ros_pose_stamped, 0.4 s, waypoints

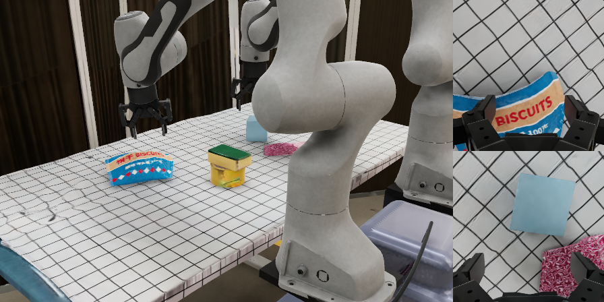R 547 -206 118, 0 -1 -100, -70 -71 1, 85. L 606 164 112, 10 -20 -98, -65 -76 8, 70. Camera -432 933 549, 65 -67 -36, -72 -70 0
right_pose: {position: {x: 0.5475, y: -0.2064, z: 0.1183}, orientation: {x: 0.926, y: -0.378, z: 0.001, w: 0.004}}
right_gripper: {position: 0.0849}
left_pose: {position: {x: 0.6064, y: 0.1645, z: 0.1123}, orientation: {x: 0.934, y: -0.341, z: 0.081, w: 0.075}}
left_gripper: {position: 0.0697}

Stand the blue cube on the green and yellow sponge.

right_pose: {position: {x: 0.5704, y: -0.2557, z: 0.1093}, orientation: {x: 0.895, y: -0.446, z: 0.000, w: 0.004}}
right_gripper: {position: 0.0850}
left_pose: {position: {x: 0.6647, y: 0.1668, z: 0.1026}, orientation: {x: 0.970, y: -0.243, z: 0.000, w: 0.001}}
left_gripper: {position: 0.0702}
